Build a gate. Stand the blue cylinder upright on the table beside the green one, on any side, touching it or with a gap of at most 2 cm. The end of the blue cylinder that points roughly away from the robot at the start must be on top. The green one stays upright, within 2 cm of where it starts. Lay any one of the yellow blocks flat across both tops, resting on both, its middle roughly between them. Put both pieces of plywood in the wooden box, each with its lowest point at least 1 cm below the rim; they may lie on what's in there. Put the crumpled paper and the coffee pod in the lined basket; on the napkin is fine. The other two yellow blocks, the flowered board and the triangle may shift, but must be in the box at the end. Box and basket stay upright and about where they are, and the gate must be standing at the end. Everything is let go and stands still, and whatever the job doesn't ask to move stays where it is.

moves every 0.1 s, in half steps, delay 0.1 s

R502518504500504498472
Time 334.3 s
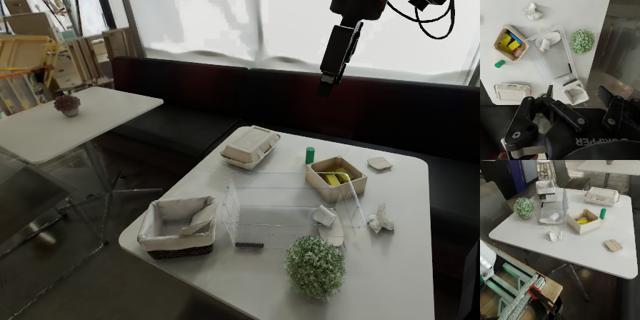C534 R535544364479598503455493411087e644462292

R506538508502506496472
R510576518502512490474
R514606530504518486484
R518634540506522482494
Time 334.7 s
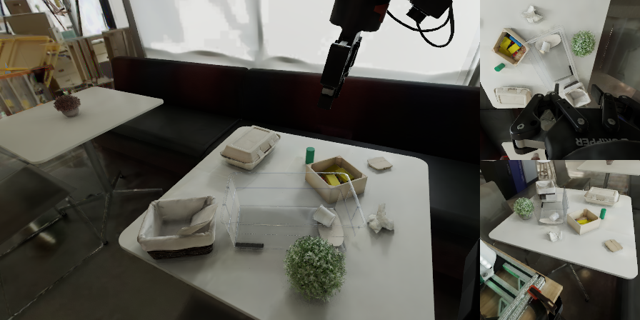C534 R536549364482598503452493412062e643461293

R520650546506524482500
R520658548506524480500
R520660548506522480500
R518660546504522482500
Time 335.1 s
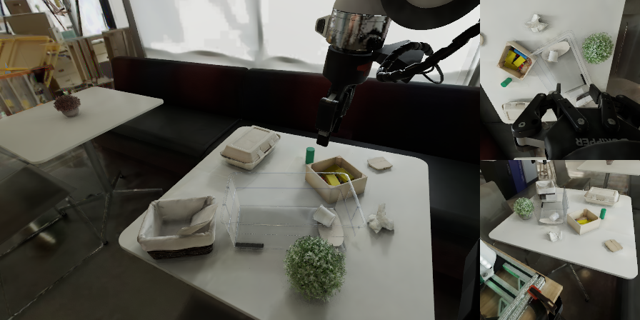C534 R540571369491599506442500418060e633460298

R516660546504522482500
R514656544504520484500
R512650540502518484500
R506632534502516486500
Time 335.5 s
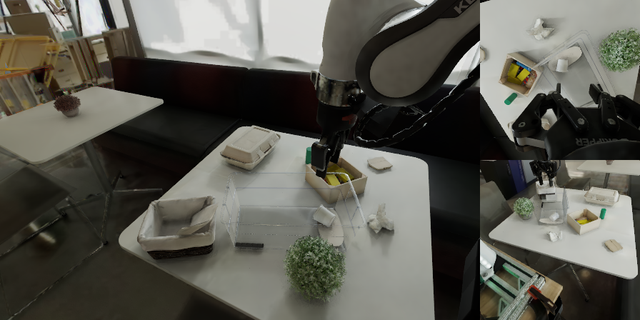C534 R544594374501600508435507425060e619461309

R502612532502514488500
R494584530502512492500
R492562528502508496500
R492536524502506498500
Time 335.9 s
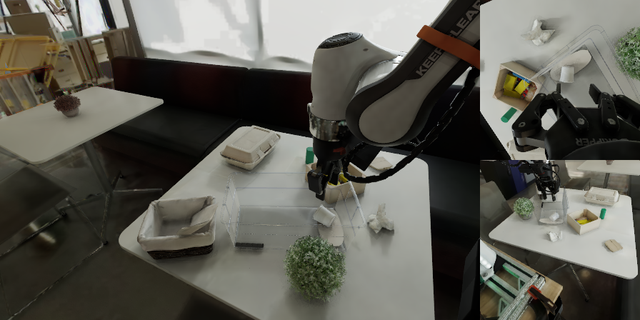C534 R546611376508599507431511429060e607464320

R494518522
R494504520
R494500518
R496500516
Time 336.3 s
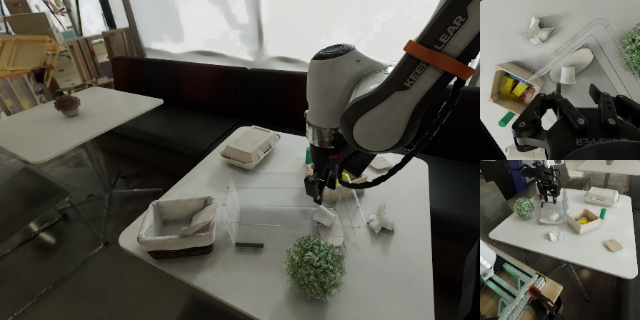C534 R546614377509599507430512430060e604466323

R498502512
R498502508
R498502504
hold
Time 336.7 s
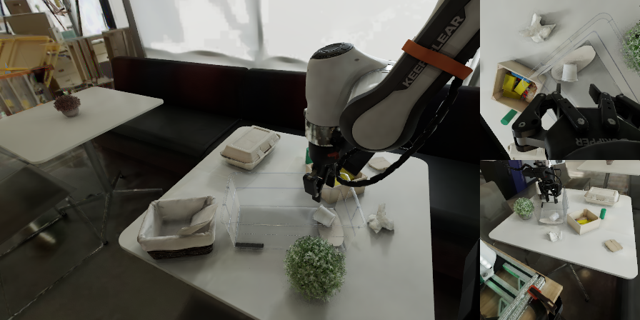C534 R545614379509599508429512430060e604466323

hold
hold
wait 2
R502516500
R506530500
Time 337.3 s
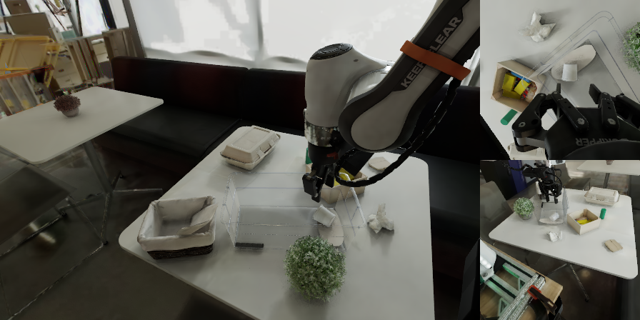C534 R545614379509599508429512430060e603466324

R508546502
R510556502
R510562502
R510562502
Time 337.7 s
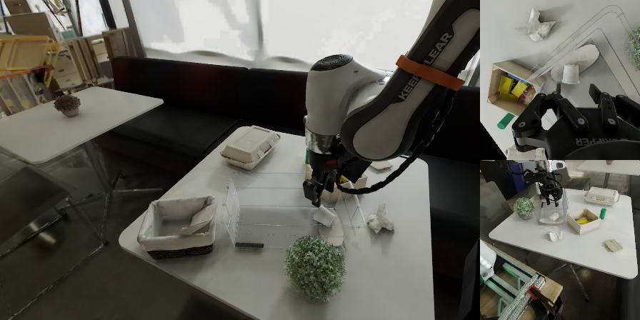C534 R546620380509599509429512430060e600468327

R506560502
R504558504
R502556506
R500556506
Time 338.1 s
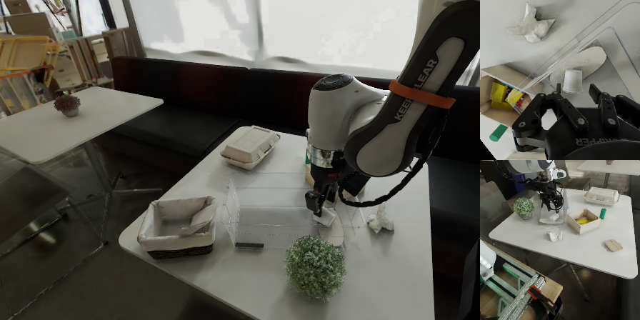C534 R548629380509599508429512430060e596472332

R498548506
R498540504
R496524504
R496512502
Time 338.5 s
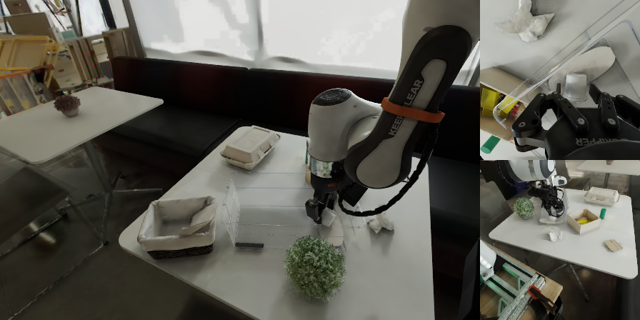C534 R548636381509599508429512430060e592476336

R496502502
R496498502
R496496500
hold
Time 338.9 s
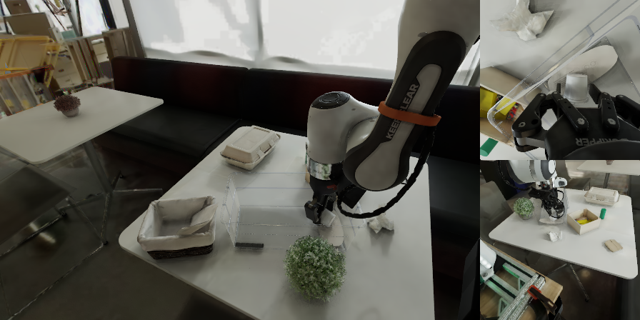C534 R548637381509599508429512430060e590477337

hold
hold
hold
hold
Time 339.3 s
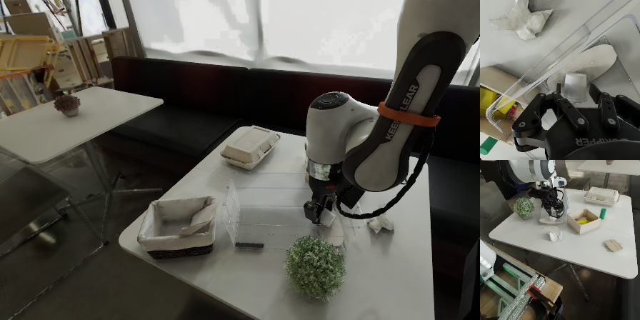C534 R547637381509599508429512430060e590477336

hold
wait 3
R502498500500500500460
R502498500500500500460
R502498500500500500460
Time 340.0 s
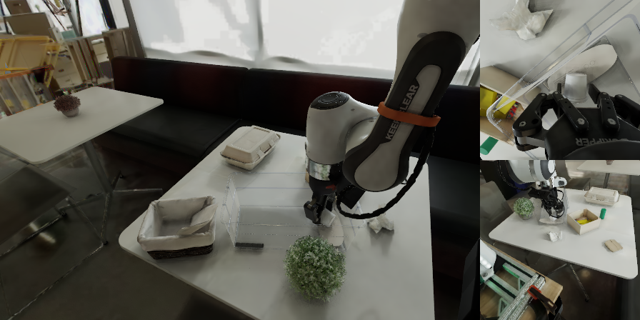C534 R548637381509599508429512430053e590477336

R502498500500500500460
R502500498500500500460
R502500498500500500460
R502500498500500500460
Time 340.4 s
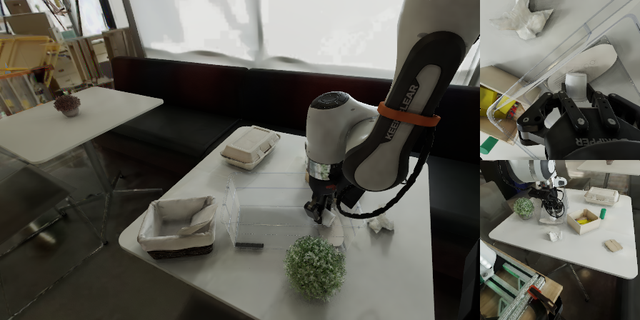C534 R548637381509599508429512430042e590477336

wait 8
R504486494
R506470490
R502452488
R500436490
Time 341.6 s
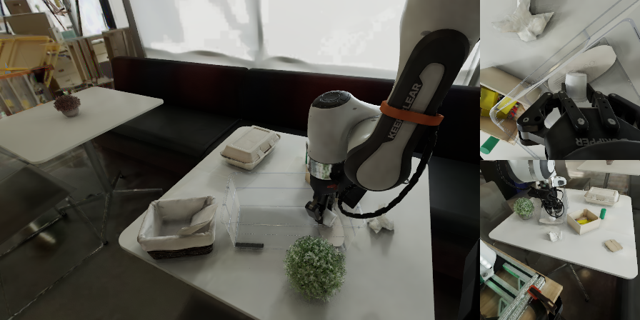C534 R548636381509599509429512430042e591476335

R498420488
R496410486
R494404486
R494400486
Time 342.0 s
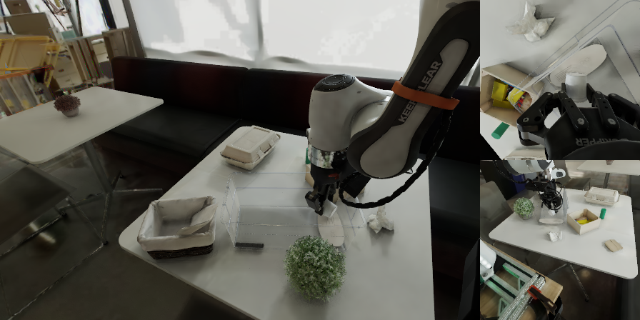C534 R547626380508599510429513431037e597471330

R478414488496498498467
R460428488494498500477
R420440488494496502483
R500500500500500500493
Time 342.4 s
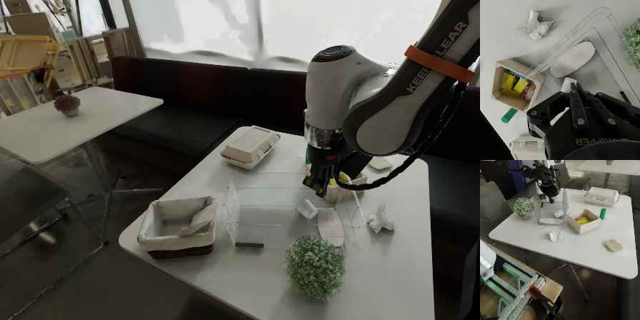C534 R543613379507599511428513431003e603466323

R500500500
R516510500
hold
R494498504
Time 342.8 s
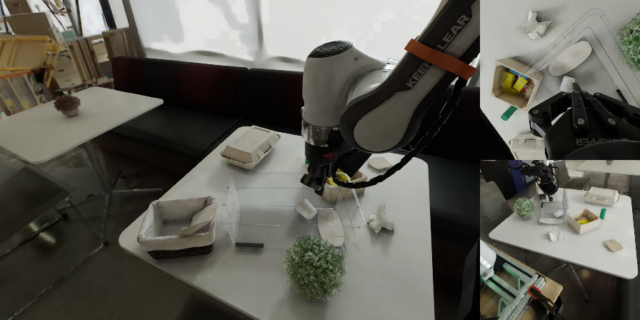C534 R542612378508599511428513431000e604466322

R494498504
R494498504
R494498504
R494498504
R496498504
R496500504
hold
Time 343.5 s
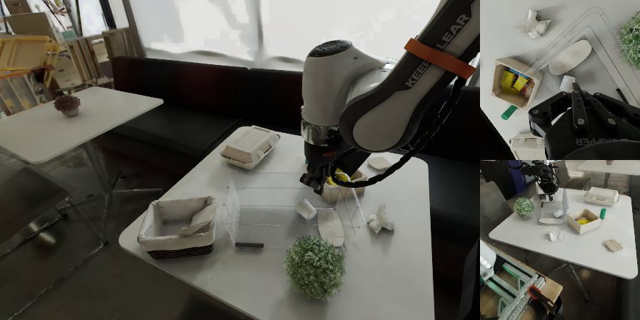C534 R542612379507599511428513431000e604466322

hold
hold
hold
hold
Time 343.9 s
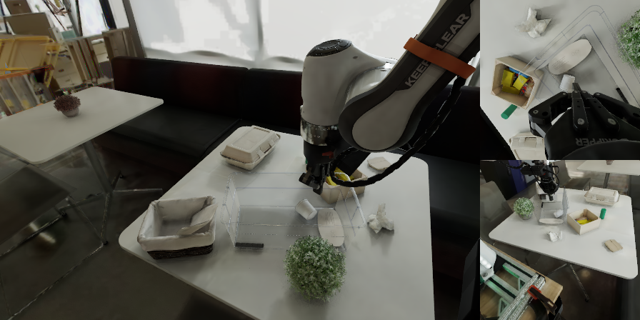C534 R541612379507599511428513431000e604466322

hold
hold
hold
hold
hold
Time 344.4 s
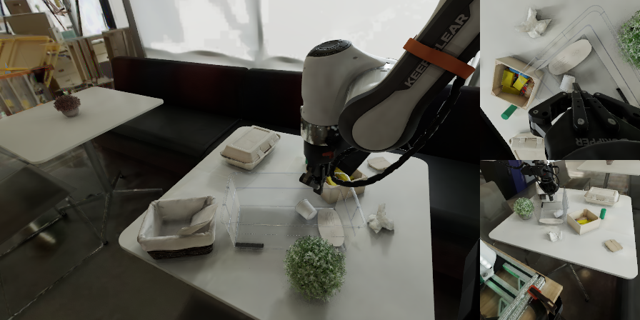C534 R542612379507599511428513432000e604466322

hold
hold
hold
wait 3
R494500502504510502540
